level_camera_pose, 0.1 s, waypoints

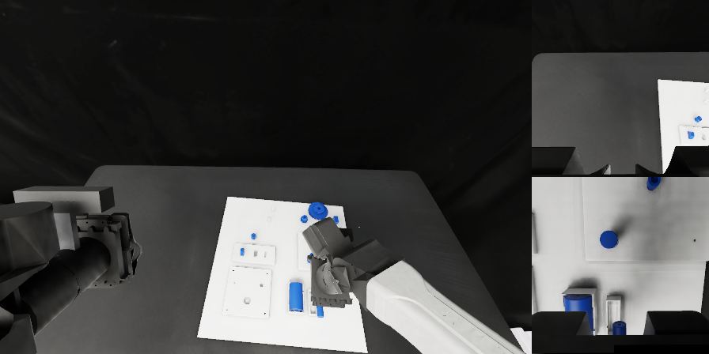R 150 572 99, 1 98 17, 100 0 -6, 12. L -222 397 144, -2 64 76, 100 0 3, 27. Camera 632, 3 77 63, 100 -4 0
R537643275501598517600500494012 L445599286498564576600500503027

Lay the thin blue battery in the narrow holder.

R535646277501598520600500493000 L445599286497565576600501503027
